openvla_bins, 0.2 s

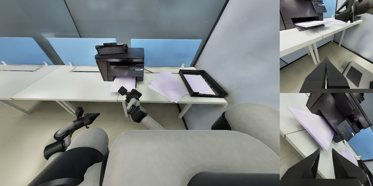R -61 -9 586, -24 -45 86, 65 -73 -21, 34. L -290 148 543, 67 -31 67, 72 49 -49, 0. Base. Camera 503, 0 -70 -71

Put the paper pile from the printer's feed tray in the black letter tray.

120 134 127 138 141 107 99 128 128 128 128 128 128 0 128 128 128
